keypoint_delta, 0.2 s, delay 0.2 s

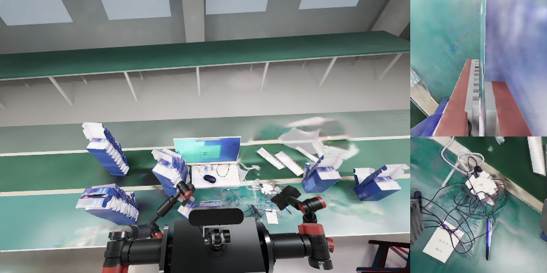R 423 1031 423, 0 81 59, 80 -35 49, 70. L -147 1225 455, 8 99 6, -53 9 -84, 2. Camera 1356, -2 75 66, 100 3 0

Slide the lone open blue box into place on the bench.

R500500500 L508500515505499509499499502
